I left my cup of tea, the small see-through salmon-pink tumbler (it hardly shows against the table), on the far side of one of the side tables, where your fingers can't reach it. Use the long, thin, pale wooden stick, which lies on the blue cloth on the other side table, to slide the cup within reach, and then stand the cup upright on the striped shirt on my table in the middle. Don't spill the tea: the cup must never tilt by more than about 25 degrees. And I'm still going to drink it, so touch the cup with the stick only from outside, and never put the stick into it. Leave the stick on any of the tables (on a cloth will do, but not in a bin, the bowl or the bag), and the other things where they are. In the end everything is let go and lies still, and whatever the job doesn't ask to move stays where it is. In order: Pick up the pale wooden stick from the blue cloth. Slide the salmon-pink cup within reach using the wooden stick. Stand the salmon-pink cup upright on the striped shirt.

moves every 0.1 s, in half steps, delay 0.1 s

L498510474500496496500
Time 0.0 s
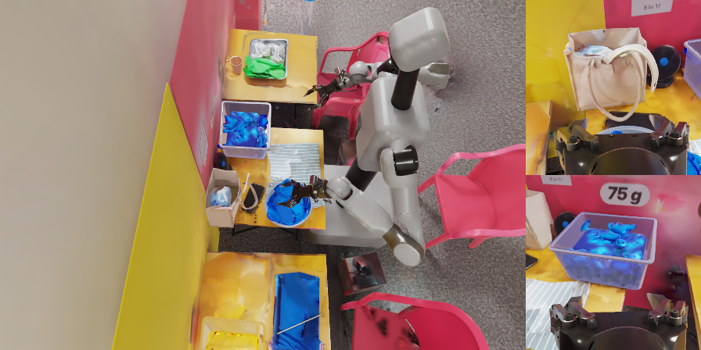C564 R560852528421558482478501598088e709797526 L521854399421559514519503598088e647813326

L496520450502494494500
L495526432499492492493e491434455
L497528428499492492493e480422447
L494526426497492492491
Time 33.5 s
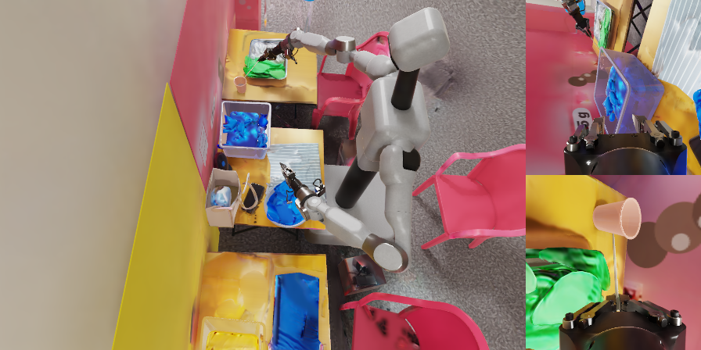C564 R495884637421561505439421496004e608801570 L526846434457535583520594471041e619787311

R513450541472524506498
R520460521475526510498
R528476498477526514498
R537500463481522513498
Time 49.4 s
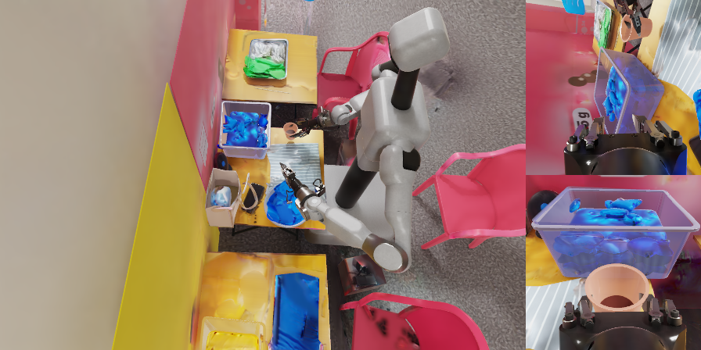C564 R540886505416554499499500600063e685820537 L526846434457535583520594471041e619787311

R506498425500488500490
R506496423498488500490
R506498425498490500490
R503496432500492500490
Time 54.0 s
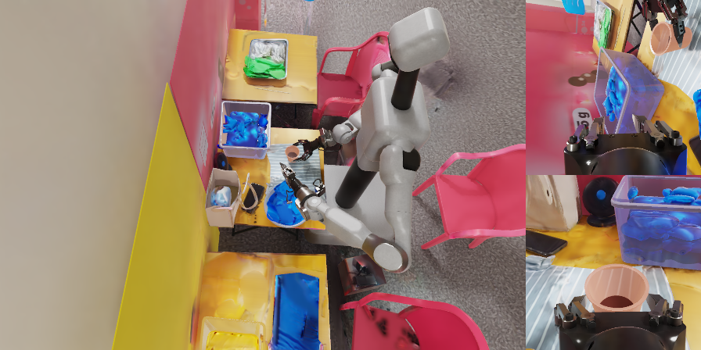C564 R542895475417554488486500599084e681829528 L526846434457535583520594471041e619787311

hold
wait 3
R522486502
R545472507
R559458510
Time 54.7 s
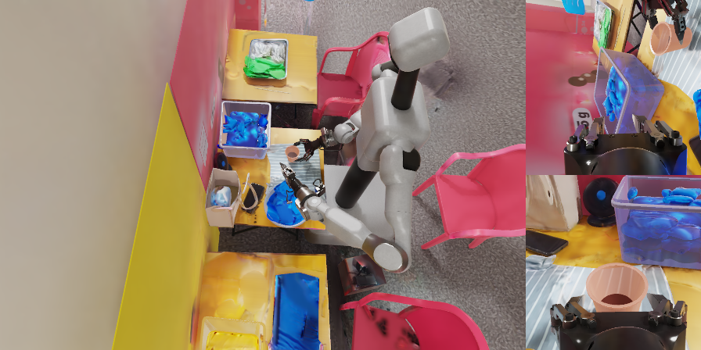C564 R545894475417554488486500599087e683827529 L526846434457535583520594471041e619787311

R561446511
R561438509
R559432510
R545442509
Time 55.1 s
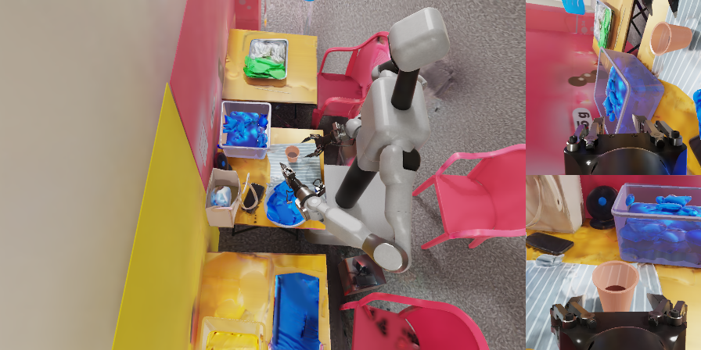C564 R558884477417554489486500599087e692816534 L526846434457535583520594471041e619787311

R533454506
R516474505e518474503
R504490502e510490495
R498498502
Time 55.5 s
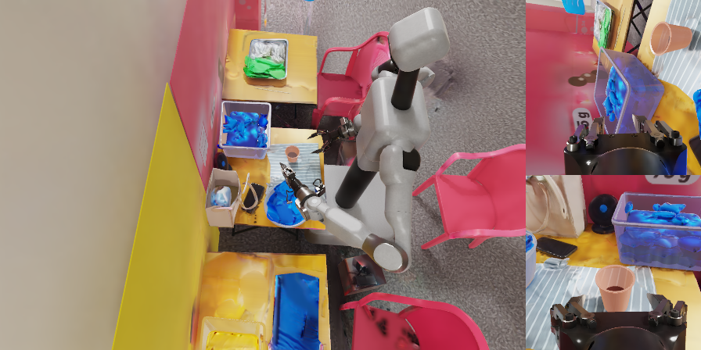C564 R564877478417554488486500599087e697807537 L526846434457535583520594471041e619787311

R496498502
R496498502
R498498502
hold
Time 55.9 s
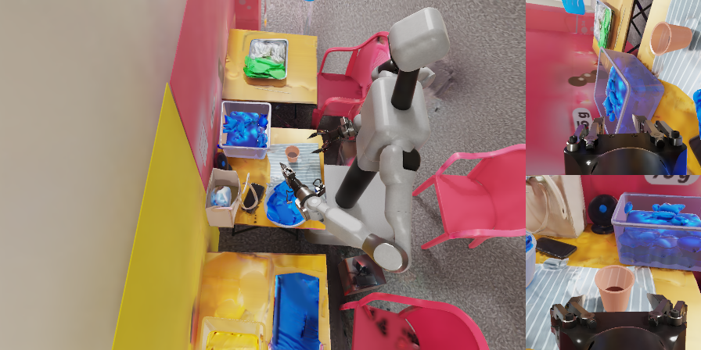C564 R564876478417554488486500599087e698807536 L526846434457535583520594471041e619787311

hold
hold
hold
hold
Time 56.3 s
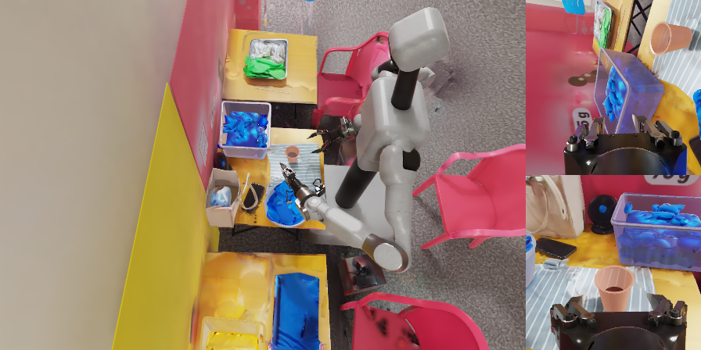C564 R564876478417554488486500599087e698807536 L526846434457535583520594471041e619787311

hold
hold
hold
hold
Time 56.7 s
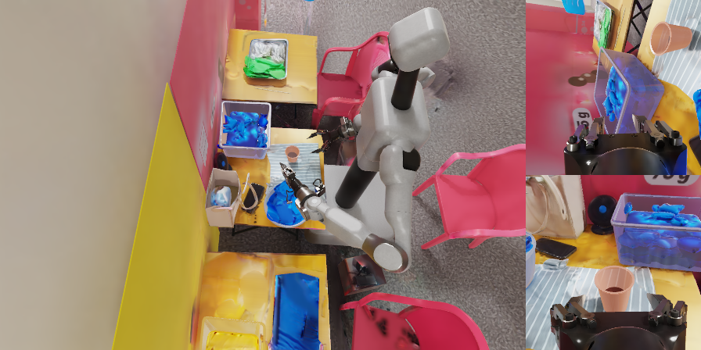C564 R564876478417554488486500599087e698807536 L526846434457535583520594471041e619787311

done
